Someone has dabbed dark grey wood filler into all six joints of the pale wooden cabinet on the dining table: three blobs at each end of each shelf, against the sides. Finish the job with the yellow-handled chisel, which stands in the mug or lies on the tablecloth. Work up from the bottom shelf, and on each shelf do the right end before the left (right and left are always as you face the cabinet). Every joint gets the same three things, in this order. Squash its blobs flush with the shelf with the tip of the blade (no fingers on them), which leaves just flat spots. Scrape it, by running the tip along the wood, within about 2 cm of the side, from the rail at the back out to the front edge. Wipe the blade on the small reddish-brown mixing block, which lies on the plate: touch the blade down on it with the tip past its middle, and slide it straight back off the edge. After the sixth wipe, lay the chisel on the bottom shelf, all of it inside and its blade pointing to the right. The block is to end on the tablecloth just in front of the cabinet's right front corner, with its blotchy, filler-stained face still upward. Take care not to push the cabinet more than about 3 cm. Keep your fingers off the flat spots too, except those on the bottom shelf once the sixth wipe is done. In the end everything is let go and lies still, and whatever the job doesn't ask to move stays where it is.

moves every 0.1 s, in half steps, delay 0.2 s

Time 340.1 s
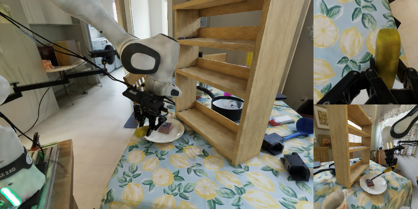C526 R482593377470595497419476554032e409459351

R502512493
R499512487
R491518476
R487520465
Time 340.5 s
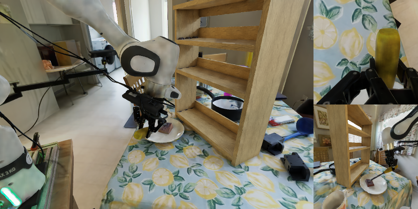C526 R482594377470595497419476554032e410459351

R481524455
R478524450
R474518445
R473512444
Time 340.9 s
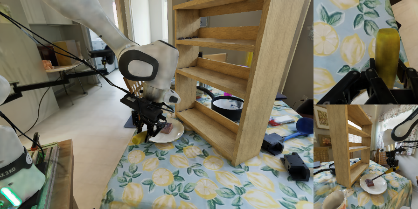C526 R480597373469595497419475554032e410459350

R473498444
R473488444
R477462445
R477442445
